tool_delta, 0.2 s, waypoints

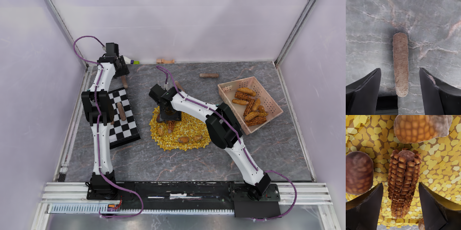R -44 923 491, 1 95 31, 100 -1 -1, 51. L -323 898 772, -13 80 58, 94 -8 33, 51. Camera 959, -3 87 49, 100 4 0

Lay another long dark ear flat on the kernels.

R509499478505504501501 L500500500500500500501
